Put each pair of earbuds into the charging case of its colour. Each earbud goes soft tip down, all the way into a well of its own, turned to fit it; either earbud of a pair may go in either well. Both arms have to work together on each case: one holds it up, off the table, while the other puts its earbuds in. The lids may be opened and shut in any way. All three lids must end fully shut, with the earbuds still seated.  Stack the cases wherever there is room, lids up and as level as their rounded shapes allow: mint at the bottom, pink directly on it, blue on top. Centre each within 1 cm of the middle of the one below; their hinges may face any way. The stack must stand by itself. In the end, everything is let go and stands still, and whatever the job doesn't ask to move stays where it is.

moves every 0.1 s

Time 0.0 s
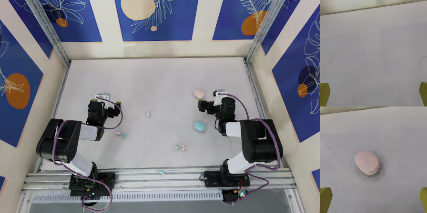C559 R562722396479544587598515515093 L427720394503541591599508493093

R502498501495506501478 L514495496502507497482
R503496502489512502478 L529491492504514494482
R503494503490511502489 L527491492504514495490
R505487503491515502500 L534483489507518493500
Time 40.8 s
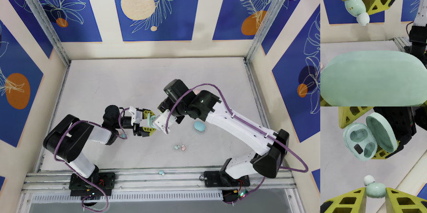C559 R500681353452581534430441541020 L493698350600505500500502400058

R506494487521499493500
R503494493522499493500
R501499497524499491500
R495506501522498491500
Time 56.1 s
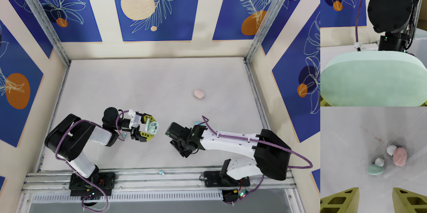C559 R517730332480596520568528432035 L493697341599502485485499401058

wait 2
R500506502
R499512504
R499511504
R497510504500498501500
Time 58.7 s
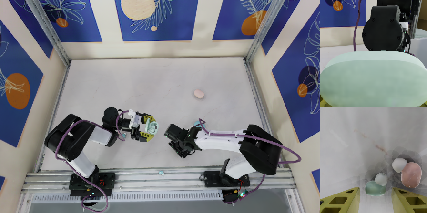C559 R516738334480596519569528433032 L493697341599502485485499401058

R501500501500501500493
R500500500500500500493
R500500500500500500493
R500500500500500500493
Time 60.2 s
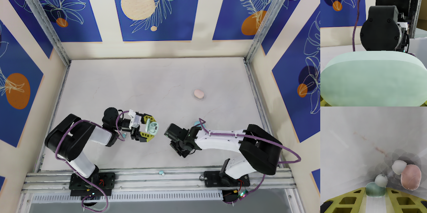C559 R516738334481596519569527433020 L493697340599502483483500401058

R501461493492494504500 L500500461517515496490
R498449488488491508500 L499496455521517494490
R496444484485488512500 L498493467518514494490
R496446477483486514500 L497495479513509495490
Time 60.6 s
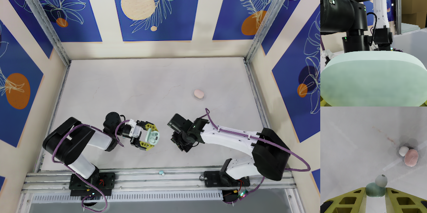C559 R516725335473596511570527434020 L494697330596502472472514405058

R497459475485487511500 L497497490508505497490
R494459473486487513500 L497498493505504498490
R489455473487486515500 L497498494504504499490
R488455477489488515500 L498498494504504499490
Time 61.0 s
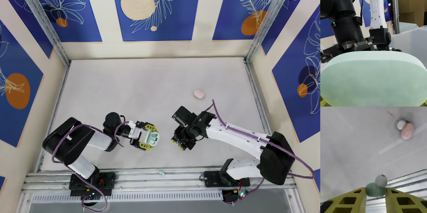C559 R514716330464593497574526438020 L493697329595502470470518406058

R484450479490487517500 L498498495503503499490
R483448478489487518500 L499500497
R485452479490488517500
R483451479490486518500
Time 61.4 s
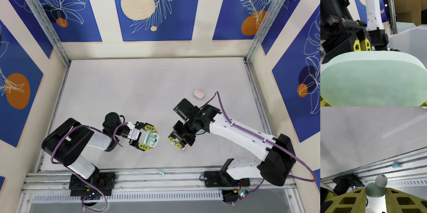C559 R510704327452587486576532443020 L493696328595502468468521408058

R482450478489485518500
R484456481490487516500
R482456483488485516500
R481457483486483516500
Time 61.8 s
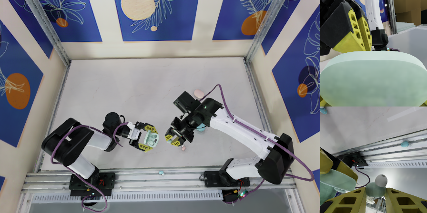C559 R505694325444579474577539450020 L493696328595502468468521408058

R485464485488486513500
R484463486488485515500
R486464486488486515500
R486465489488487514500
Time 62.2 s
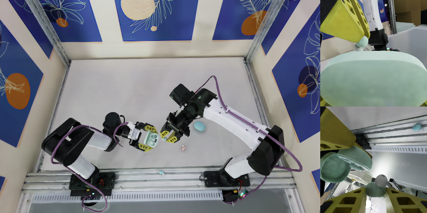C559 R500686325440570461579543456020 L493697328595502468468520407058

R486472492489489514500
R487477493490491512500
R488480494491493511500
R489484495493494509500
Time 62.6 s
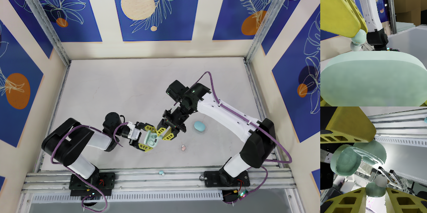C559 R497684325439564453579546459020 L493697328595502468468520407058

R491486495494496508500
R492488496494497507500
R491489497495498506500
R490490498495499506500
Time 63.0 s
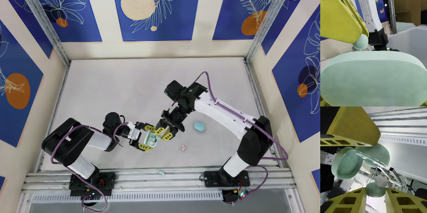C559 R495685326439562450579546460020 L493697328595502468468520407058

R490491499496499506500
R491489498496499506500
R492488497496499506500
R493487496496499506500
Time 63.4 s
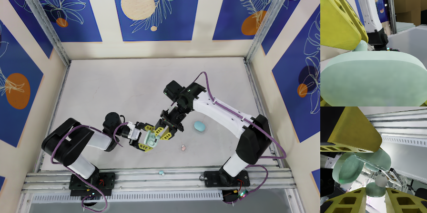C559 R495686326439562450579546460020 L493697328595502468468520407058

R493487496496499506500
R494487495496499505500
R494487495496499505500
R495488496497499505500
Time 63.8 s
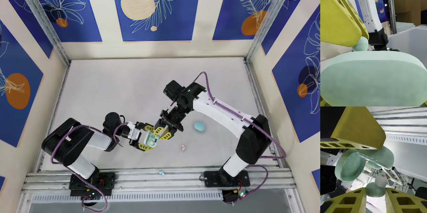C559 R494685326438559449578547459020 L493697328595502468468520407058

R496490498498499504500
R498494499
R499497499
hold
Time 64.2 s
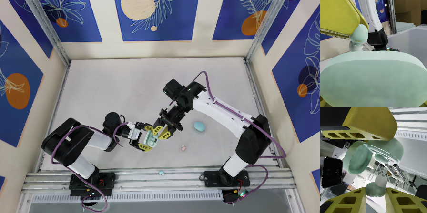C559 R493683326436557448577549459020 L493697328595502468468520407058

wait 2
R499505501500501499500
R497508502
R496511503
R496513504
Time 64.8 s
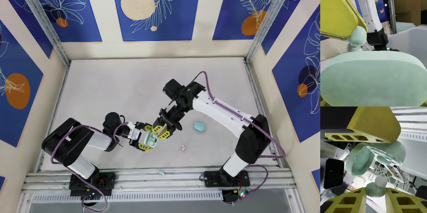C559 R492683326436556448576550459020 L493697328595502468468520407058

R497512502499501497500
R498513501498501497500
R499514501498501497500
R499515501499501497500
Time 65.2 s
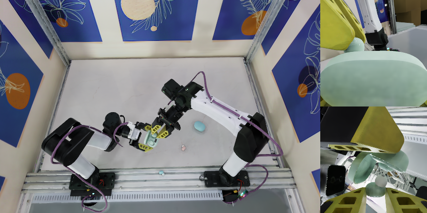C559 R491685328436556448576550459020 L493697328595502468468520407058

R500514500499501497500
R501512498499501497500
R502511498498501497500
R502510498498501497500
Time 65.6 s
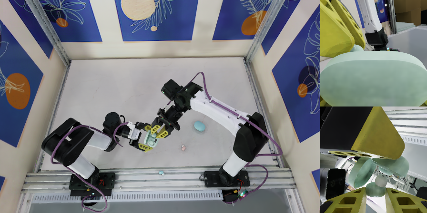C559 R491686328435556449576550459020 L493697328595502468468520407058

R502510497498501497500
R502510498498501497500
R502508498499500497500
R501504499
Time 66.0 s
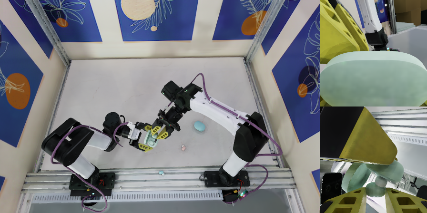C559 R491687327436556448577548458020 L493697328595502468468520407058

R500503499
R500502500
R500502500
R501502501
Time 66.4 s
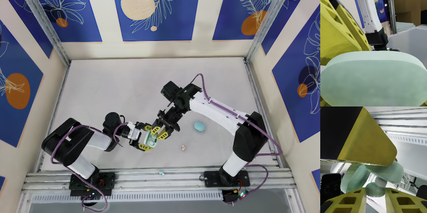C559 R491688327436557448577548458020 L493697328595502468468520407058

hold
hold
hold
hold
